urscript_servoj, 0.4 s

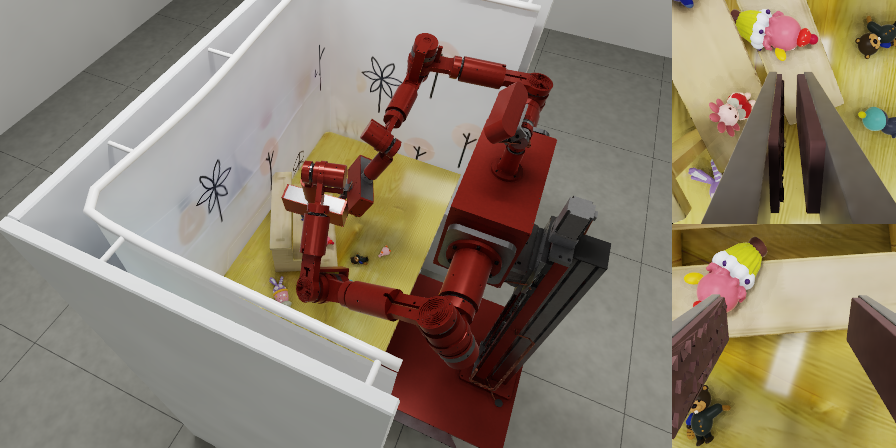R joints 5 104 -8 -77 70 73 72, 407 4 151, 43 19 -88, 40 -92 0, 50. L joints -146 -98 139 -95 -52 118 9, 412 111 200, 2 -22 -98, -100 -9 0, 5. Camera 35 825 1302, 25 -54 -80, -91 -42 0
servoj([0.0960, 1.8111, -0.1371, -1.3510, 1.2284, 1.2659, 1.2643]) # right
rq_move(118) # right
servoj([-2.5544, -1.7171, 2.4285, -1.6543, -0.9029, 2.0573, 0.1497]) # left
rq_move(241) # left

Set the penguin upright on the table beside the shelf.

servoj([0.0918, 1.8073, -0.1404, -1.3524, 1.2301, 1.2627, 1.2615]) # right
rq_move(119) # right
rq_move(255) # left
